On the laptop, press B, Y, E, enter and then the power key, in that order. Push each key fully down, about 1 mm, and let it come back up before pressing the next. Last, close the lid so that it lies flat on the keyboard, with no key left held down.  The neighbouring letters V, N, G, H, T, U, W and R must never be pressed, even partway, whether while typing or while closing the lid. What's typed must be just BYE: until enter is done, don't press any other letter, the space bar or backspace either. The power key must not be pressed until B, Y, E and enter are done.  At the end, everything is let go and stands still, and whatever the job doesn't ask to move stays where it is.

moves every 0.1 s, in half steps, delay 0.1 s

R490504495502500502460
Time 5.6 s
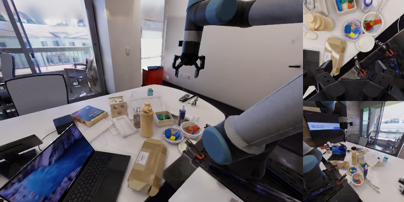C528 R543546398501600500600499499085

R479508487502502502460
R462518475504504504460
R452524467504504504460
R429538453509506507460
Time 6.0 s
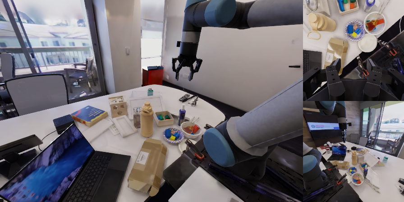C528 R539547396500600502600501498049

R412544442511508507460
R395558429513510509467
R391562427513510509483
R389570425513510511495
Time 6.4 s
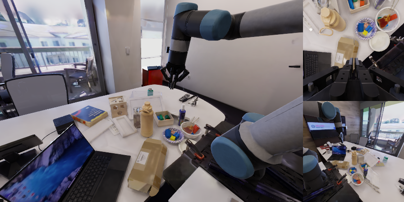C528 R522555386494599509600506493003

R391572425513510511500
R393578427513510509500
R395580427513510509500
R397584429515510509499
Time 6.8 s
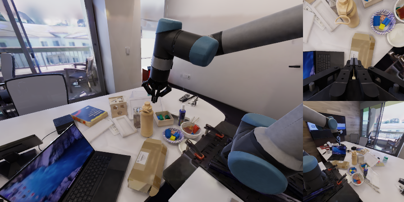C528 R502567373488598519598514487001

R399586429515510511499
R401590433515510509499
R403592434513510509499
R405596436513510509499
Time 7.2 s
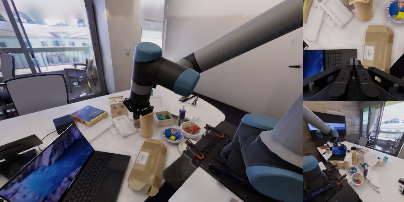C528 R483582361483594529596523483001

R406598438513510511499
R408602440515510509499
R410604442515510509499
R412610446515510509499
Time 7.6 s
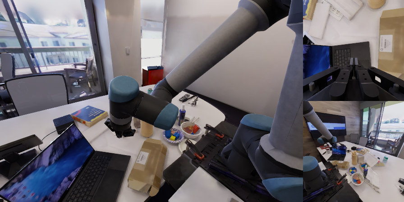C528 R465600350479590538593531479001

R414612448515510511499
R419618453515510511499
R423620455515510511499
R431620463513510509499
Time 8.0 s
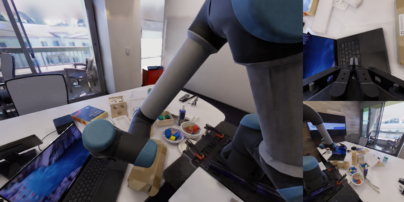C528 R449620341475584548589539477001

R438616468513510509499
R452602479508506505499
R461592485506504504499
R471574492
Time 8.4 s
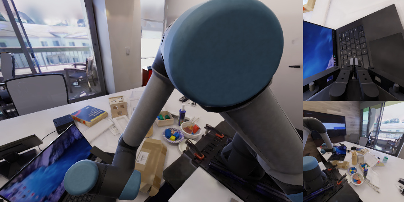C528 R438640336473579555585546475001

R478564496
R488542499
R494530498
R500514500
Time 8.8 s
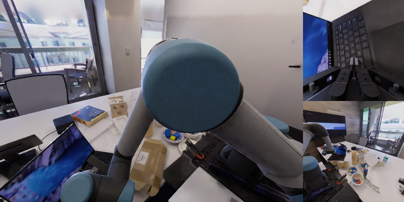C528 R434650335473579555585546475001

R502510500
R504504500
R502504500
R502502500
R504502500
R504504500
hold
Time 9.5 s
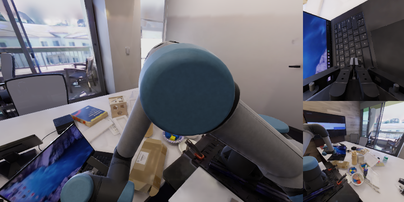C528 R434651335473579555585546475001

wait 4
R500504498
R500506498
R500506498
R498504500
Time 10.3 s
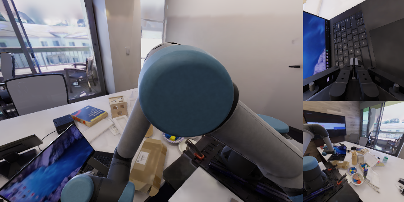C528 R434652335474579555585546475001

R498506498
R498506498
R498506498
R498504500
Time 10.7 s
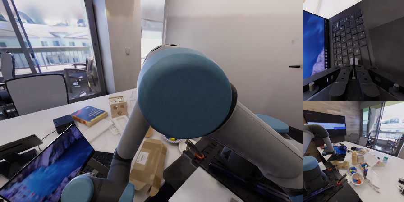C528 R434653335474579555585546475001

R498506500
R498506500
R496506498
R496504498
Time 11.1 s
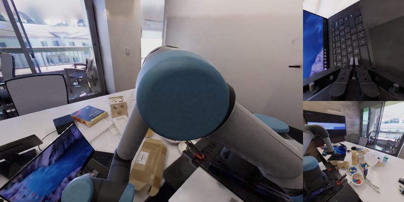C528 R434654334474579555585546475001

R498504498
R500506500
R500506500
R498506500
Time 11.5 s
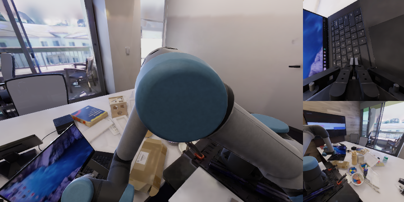C528 R434655334474579555585546475001

R498506500
R498506500
R500504500
hold
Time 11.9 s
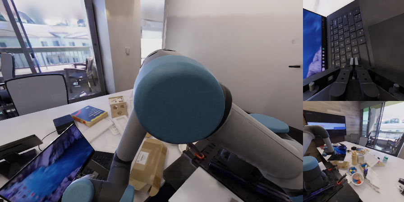C528 R434656334474579555585546475001

R498502500
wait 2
R500502500
hold
R500504500
hold
R500504500
R500500500
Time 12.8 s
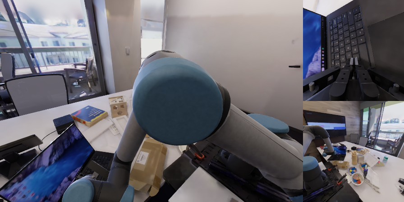C528 R433656334474579555585546475001

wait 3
R500494500
R500486500
R494482502
R486482505
R467486510
R451490513
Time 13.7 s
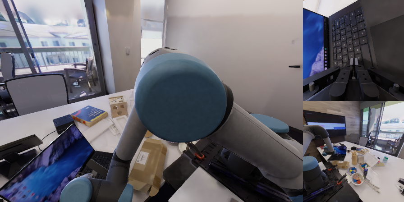C528 R432654335474579555585546475001

R455500513
R471508510
R488508507
R494504504
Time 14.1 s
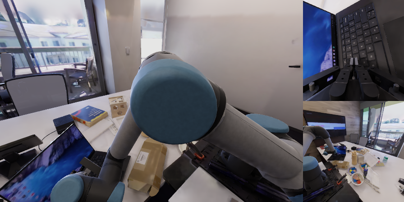C528 R425654336473579555585546475001

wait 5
R502502502
R502504502
R502504502
R502504502
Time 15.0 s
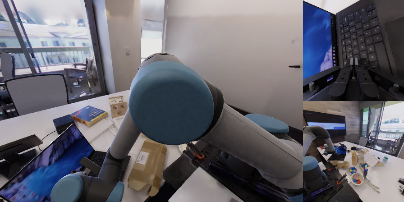C528 R425655337474579555585546475001

R502504502
R502506500
R502504500
R502504500
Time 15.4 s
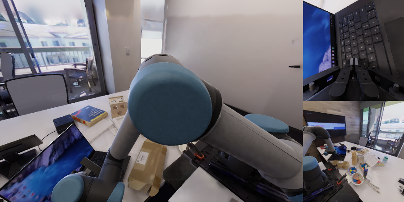C528 R425655337474579555585546475001

hold
hold
R500502500
hold
R500502500
R500502498
hold
R500504500
R500500500
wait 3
R500494500
R500486500
R499480488
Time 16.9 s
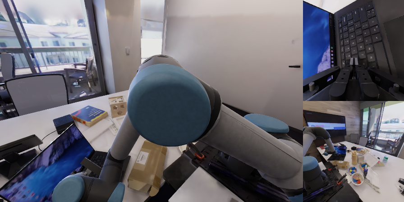C528 R425656337474579555585546475001

R497478478
R490484447
R487490423
R487498427
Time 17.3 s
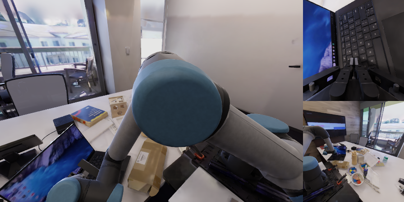C528 R425654331474579555585546475001

R493506450
R495506478
R497502488
hold
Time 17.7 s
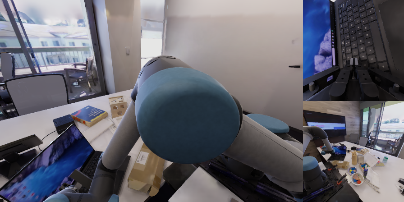C528 R424654323474579555585546475001

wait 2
R498500496
R498502496
R498504496
R498504496
R498504496
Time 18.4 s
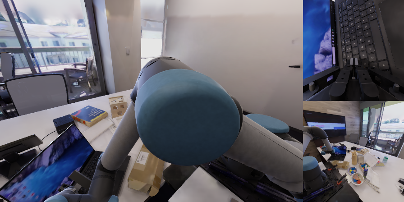C528 R423655323474579555585546475001

R498504498
R500504500
R500504500
hold
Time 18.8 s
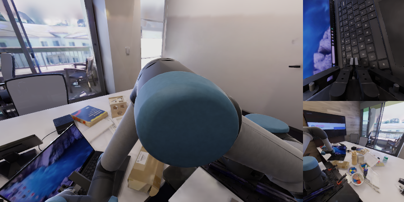C528 R423655322474579555585546475001

hold
R500502500
R500504500
hold
hold
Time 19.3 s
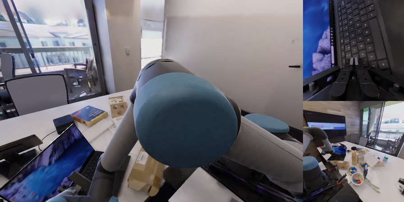C528 R423656322474579555585546475001

R498502500
hold
R500500500
R500500500
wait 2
R500494500
R500486500
R503480514
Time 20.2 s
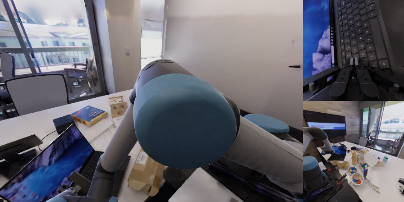C528 R423656322474579555585546475001

R506478528
R515480573
R521480607
R528486640
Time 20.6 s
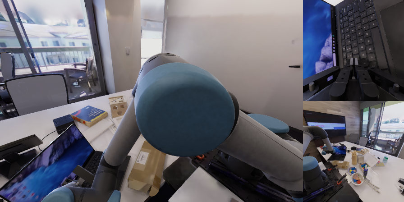C528 R425653330474579555585546475001

R528490646
R528496646
R527500636
R519504599
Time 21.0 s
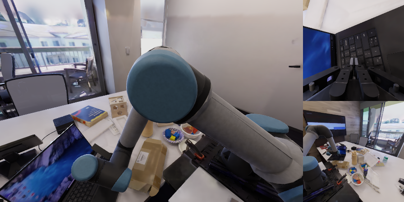C528 R430653356474579555585546475001

R512510565
R506508528
R505504514
hold
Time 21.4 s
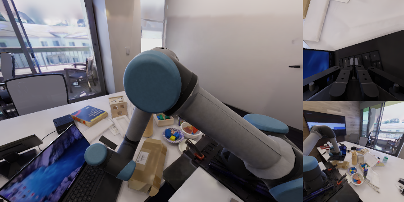C528 R433654366474579555585546475001

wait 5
R498500500
R498502502
R498504502
R500506502
R500506500
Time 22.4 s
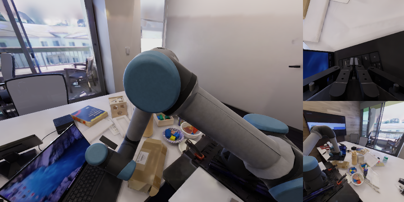C528 R433655367474579555585546475001

R500506500
R500506500
R500506500
R500504500
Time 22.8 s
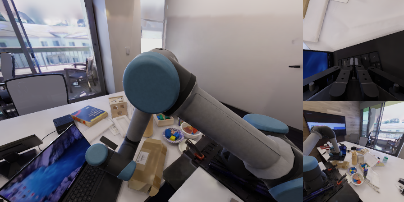C528 R433655367474579555585546475001

R498504500
R498504500
R500504500
hold
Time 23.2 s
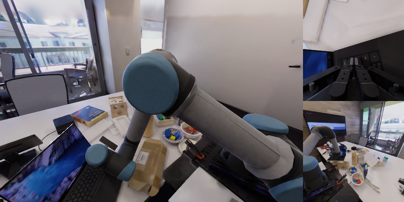C528 R433656367473579555585546475001

R500502500
R500504500
R500504500
hold
R500500500
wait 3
R500492500
R500486500
R490480505
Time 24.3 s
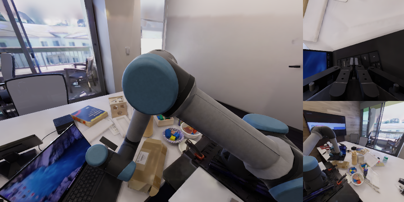C528 R433656367474579555585546475001

R481480509
R453484521
R434490529
R440498526
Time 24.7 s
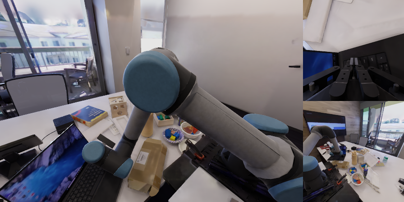C528 R428653369474579555585546475001

R461508519
R484508507
R492502505
R498498500
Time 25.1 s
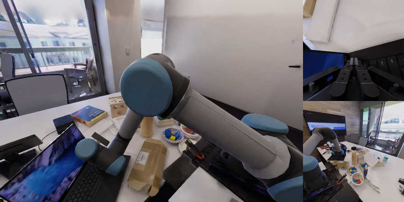C528 R421655372474579555585546475001

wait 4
R502500500
R502500500
R504502498
R504502498
R502504500
